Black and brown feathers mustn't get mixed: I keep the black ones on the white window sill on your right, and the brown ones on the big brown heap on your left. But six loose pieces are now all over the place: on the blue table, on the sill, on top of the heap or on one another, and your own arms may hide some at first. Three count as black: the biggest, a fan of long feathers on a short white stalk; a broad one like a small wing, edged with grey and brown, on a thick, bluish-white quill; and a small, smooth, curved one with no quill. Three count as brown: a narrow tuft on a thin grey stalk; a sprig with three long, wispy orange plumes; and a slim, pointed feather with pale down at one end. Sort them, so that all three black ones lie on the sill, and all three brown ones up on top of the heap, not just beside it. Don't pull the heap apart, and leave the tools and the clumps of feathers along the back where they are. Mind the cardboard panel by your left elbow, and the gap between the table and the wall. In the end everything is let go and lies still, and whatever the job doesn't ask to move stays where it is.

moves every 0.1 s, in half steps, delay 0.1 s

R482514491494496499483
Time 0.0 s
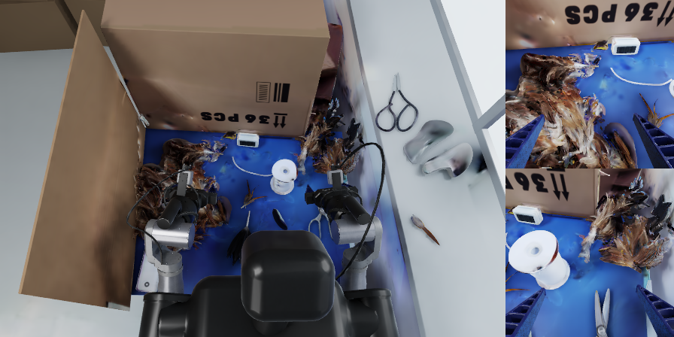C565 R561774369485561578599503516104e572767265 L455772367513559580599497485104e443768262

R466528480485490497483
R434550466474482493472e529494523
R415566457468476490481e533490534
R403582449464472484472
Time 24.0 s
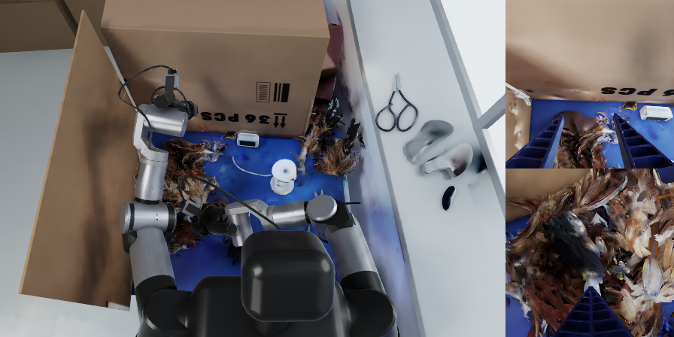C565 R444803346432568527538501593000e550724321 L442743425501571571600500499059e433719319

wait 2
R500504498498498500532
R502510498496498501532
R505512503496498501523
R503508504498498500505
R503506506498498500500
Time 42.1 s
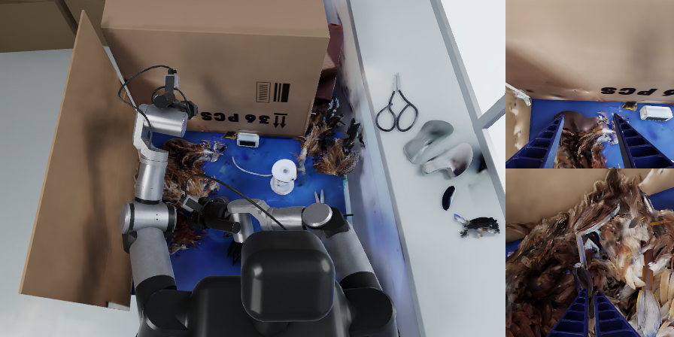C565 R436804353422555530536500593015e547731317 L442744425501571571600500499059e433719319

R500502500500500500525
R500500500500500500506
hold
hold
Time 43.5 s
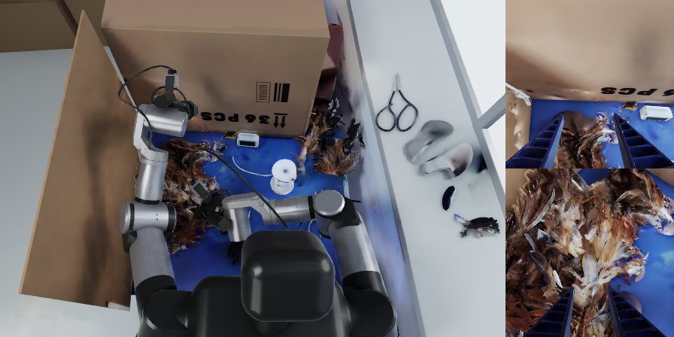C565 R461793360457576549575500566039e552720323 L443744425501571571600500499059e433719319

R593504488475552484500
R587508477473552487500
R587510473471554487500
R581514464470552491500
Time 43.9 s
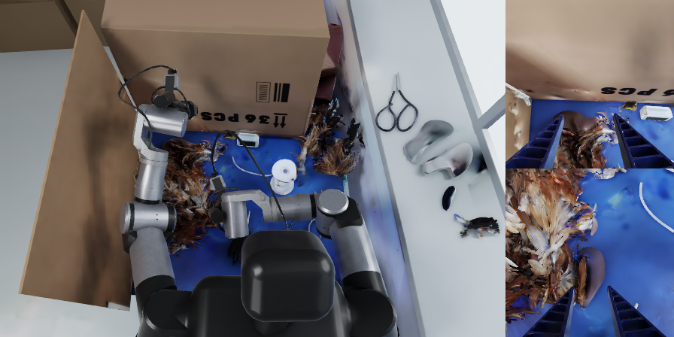C565 R480794355485589544594500533039e553720323 L443744425501571571600500499059e433719319

R576516461470552493500
R567516457471550495500
R555516455473548499500
R539526468480536500500
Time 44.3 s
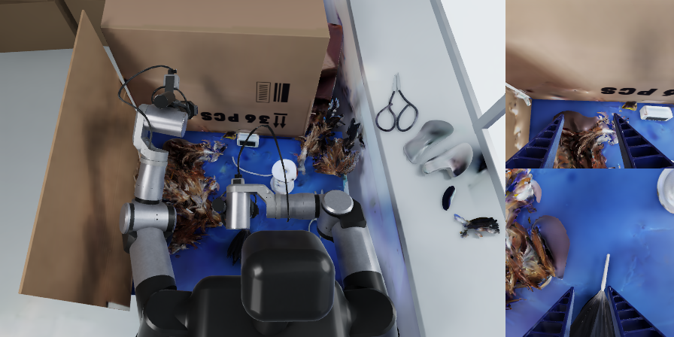C565 R493798346501596527600500496039e555722322 L443744425501571571600500499059e433719319

R524536477486524501500
R512524488492512501500
R503508493
hold
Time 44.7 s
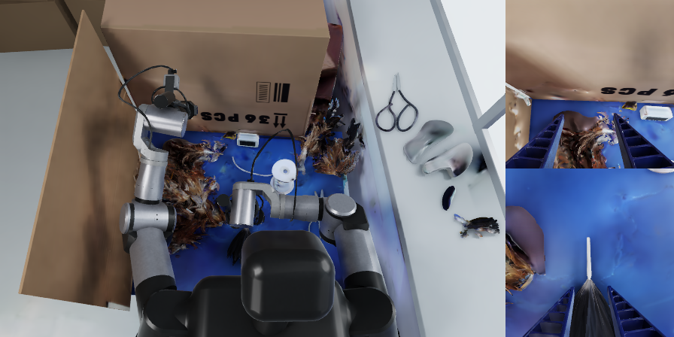C565 R497802343503598520599500486039e557726321 L443744425501571571600500499059e433719319

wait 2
R500520502
R499540504
R500558502
R500564500
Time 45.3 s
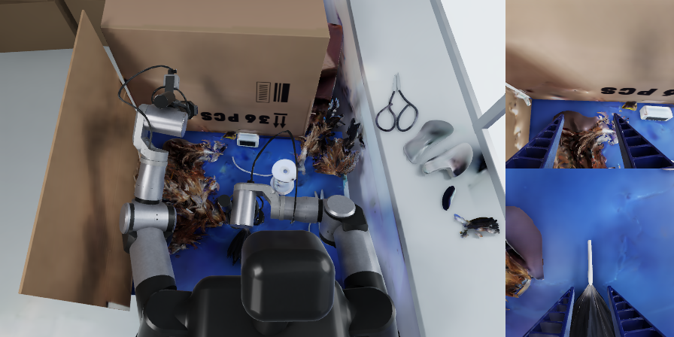C565 R496808344502598521599501486039e557728320 L443744425501571571600500499059e433719319

R504552499
R504536499
R500516500500500500461
R500506498500500500461
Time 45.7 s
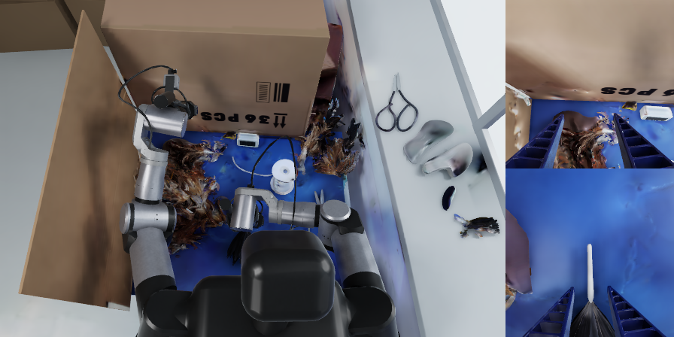C565 R496816344502598520599501486026e556731318 L443744425501571571600500499059e433719319

R500502498500500500474
R500502498500500500494
hold
hold
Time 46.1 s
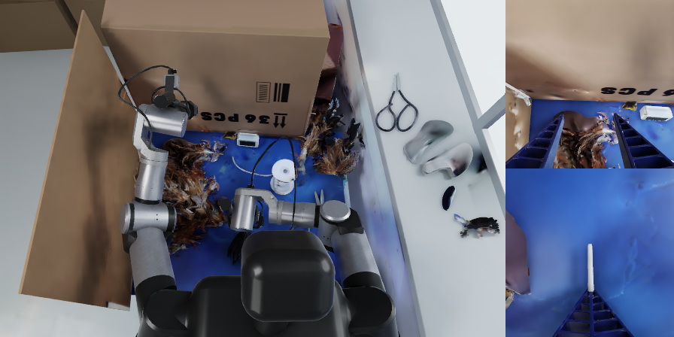C565 R497816344502598520599501486000e556731318 L443744425501571571600500499059e433719319

hold
R500486500
R498472500
R498448502
R500434502
R498456502
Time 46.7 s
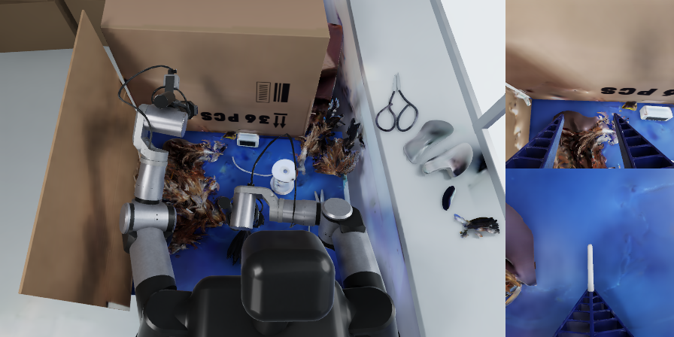C565 R497808344503598520599500486000e556729320 L443744425501571571600500499059e433719319

R498486502
hold
hold
hold
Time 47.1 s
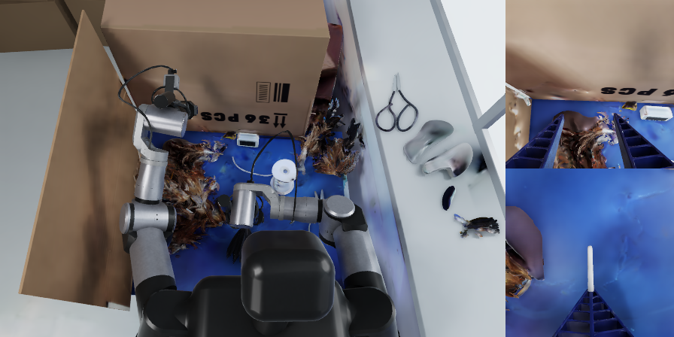C565 R496806344502598520599501486000e557727320 L443744425501571571600500499059e433719319

R502514500
R502528500
R502540500
R500544500
R502536500
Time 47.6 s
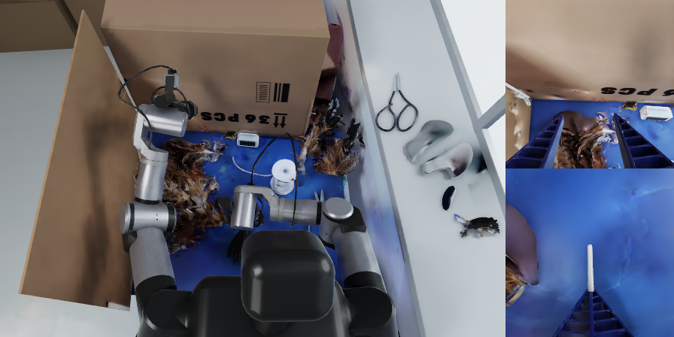C565 R496813344502598520599501486000e556729319 L443744425501571571600500499059e433719319

R502526500
R500512500502500498534
R500506500500500498534
R498486498500500500540
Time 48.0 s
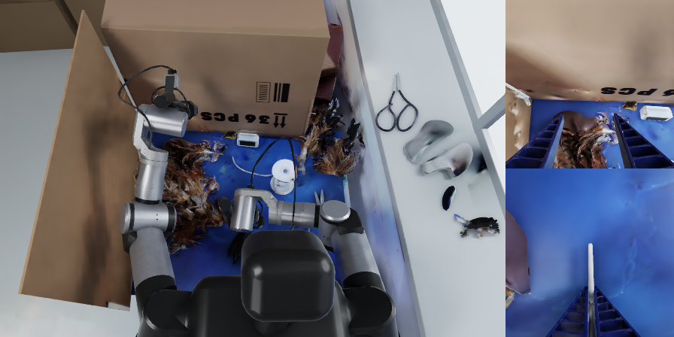C565 R496816344503598520599500486027e556731319 L443743425501571571600500499059e433719319

R500468500500500500540
R494450479496500501540e507472515
R492444459490500502540e507472515
R488456439488498502533
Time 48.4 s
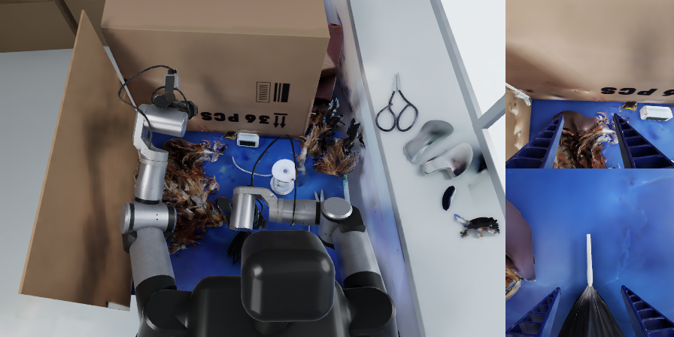C565 R496808339503599516599500486084e556728320 L443743425501571571600500499059e433719319

R486472427488500502519
R486486436492498501507
R489494451
R495498474
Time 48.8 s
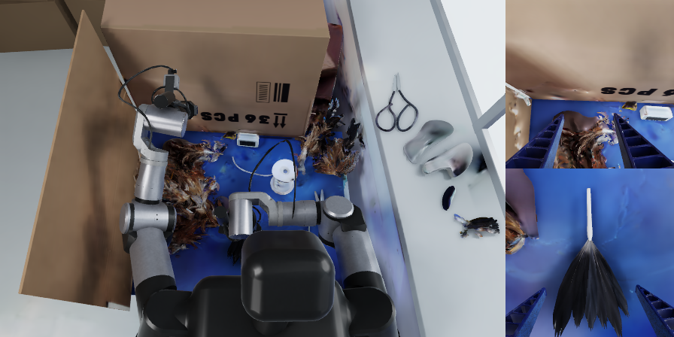C565 R494804327502599511599500485102e556727320 L443743425501571571600500499059e433719319

R498500490e501490504
Re501488506
hold
hold
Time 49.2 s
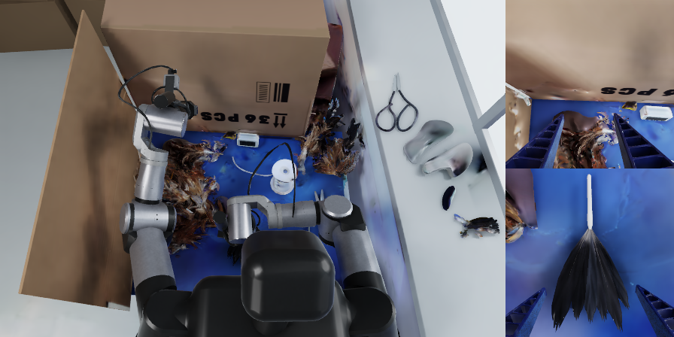C565 R494804326502599511599500486102e556727320 L443743425501571571600500499059e433719319

hold
R500516498498500502500
R501534496
R503550495
R502556498
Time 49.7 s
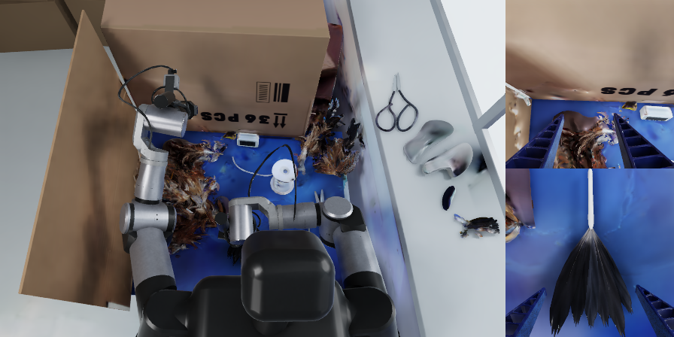C565 R494810326501599510599501486102e556729319 L443743425501571571600500499059e433719319

R501544496
R502532498
R500516500500500500495
R500506500500500498495
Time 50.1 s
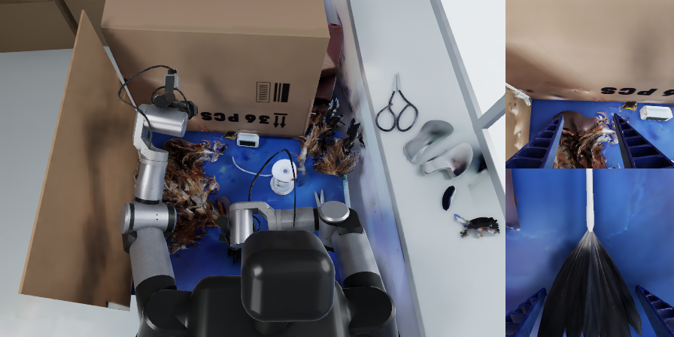C565 R494816325501599510599501486101e556732318 L443743425501571571600500499059e433719319

R500502500500500500494
R500502500500500500494
R500500500500500500494
R500500500500500500494
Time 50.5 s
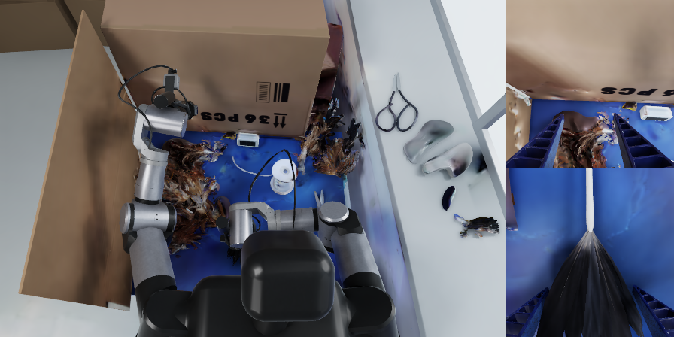C565 R494817325501599510599500486093e556732318 L443743425501571571600500499059e433719319

R500500500500500500494
R500500500500500500494
R500500500500500500494
R500500500500500500494
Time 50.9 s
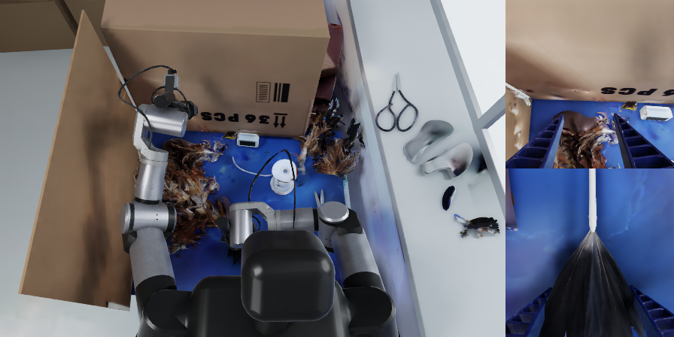C565 R494817325501599510599500486085e556732318 L443743425501571571600500499059e433719319

R500500500500500500494
R500500500500500500494
R500500500500500500494
R500500500500500500494
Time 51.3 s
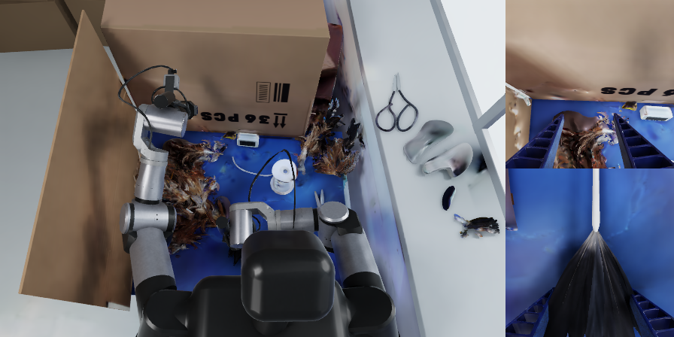C565 R494817325501599510599500486078e556732318 L443743425501571571600500499059e433719319

R500500500500500500494
R500500500500500500494
R500500500500500500494
R500500500500500500495
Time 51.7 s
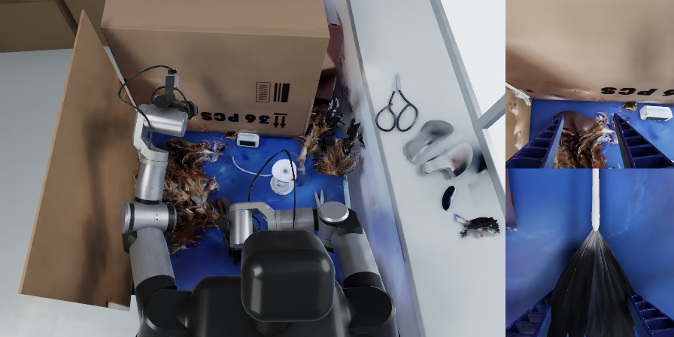C565 R494817325501599510599500486074e556732318 L443743425501571571600500499059e433719319

R500500500500500500495
R500486500500500500507
R500472500
R498450502
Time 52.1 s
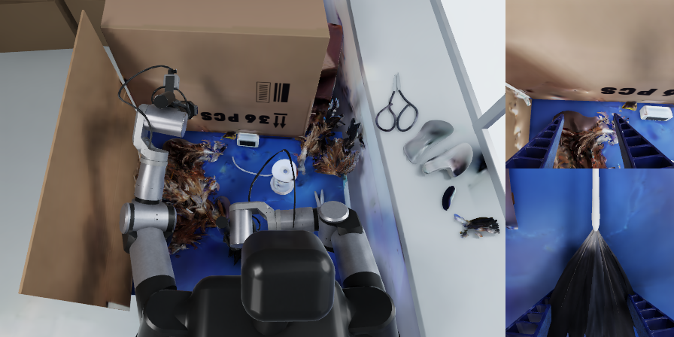C565 R494814325501599510599500486074e556731318 L443743425501571571600500499059e433719319

R498436502
R498456502
R498486502
hold
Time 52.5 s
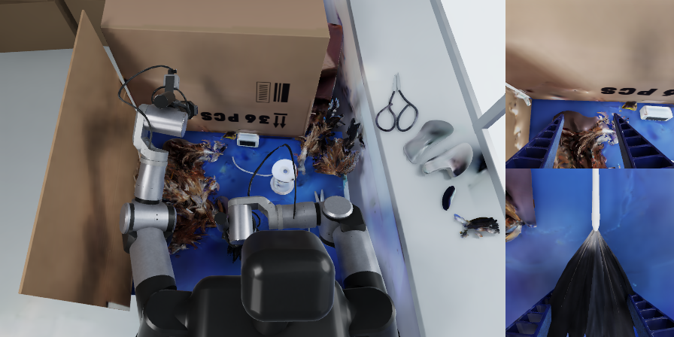C565 R493806325501599510599501486074e557727320 L443743425501571571600500499059e433719319

hold
R511480502
R520460506
R549444521
R577440530500498500500
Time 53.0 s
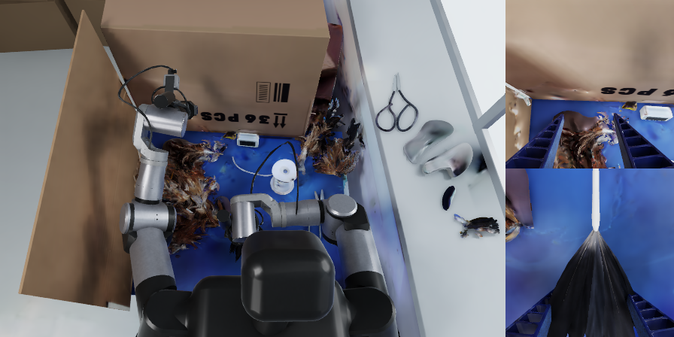C565 R498800326501600510599500486074e563723322 L443743425501571571600500499059e433719319

R603436538500496500500e602446511
R609436536e608440502
R613434540500496502500
R612436534
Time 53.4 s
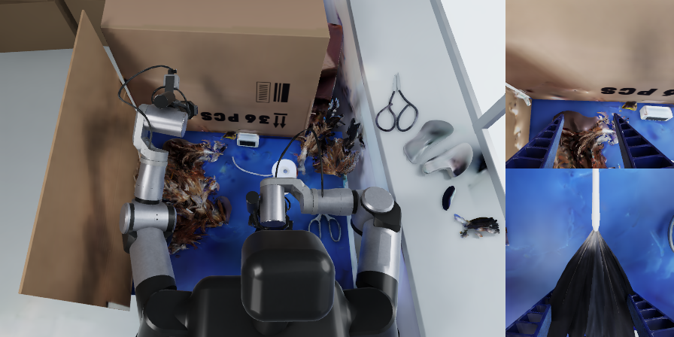C565 R521787334501600509599500489074e583714322 L443743425501571571600500499059e433719319

R614438533500498500500
R617440529498496500500
R619440528
R621442526500498500500
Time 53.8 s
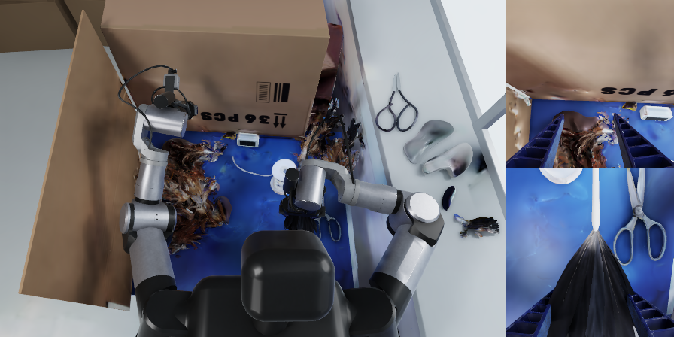C565 R545774340500600507600501491074e602704314 L443743425501571571600500499059e433719319

R620442522
R622442520500498500500
R624442519498498500500
R623442515
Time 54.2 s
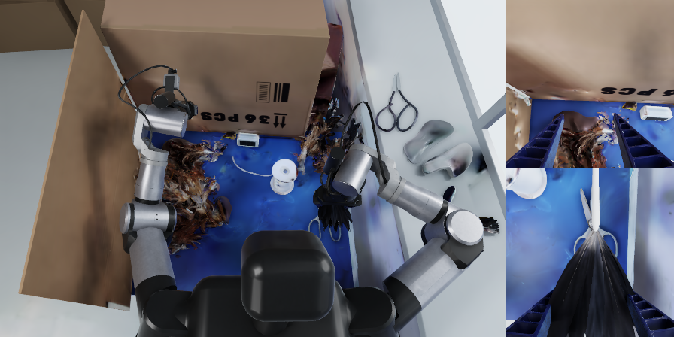C565 R570763344500600506600501496074e616694301 L443743425501571571600500499059e433719319

R629450512500500500500e539452436
R632458508500498500500e533458439
R635466503498500498500
R634472499498500498500
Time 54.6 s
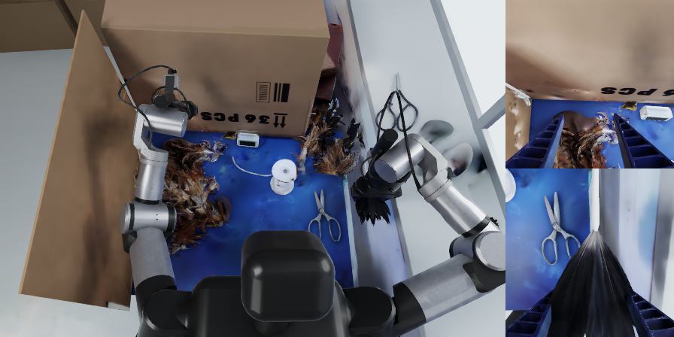C565 R596754346500600506600500499074e624686289 L443743425501571571600500499059e433719319

R635478493498500500500
R638484486498500500500
R637496482498500500500
R634508477498500500500
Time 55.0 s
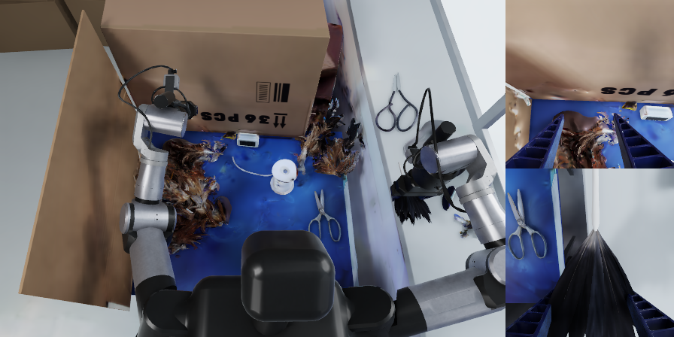C565 R624750343499600504600500502074e627683282 L443743425501571571600500499059e433719319

R588538483
R543562490
R511556494
R503538495
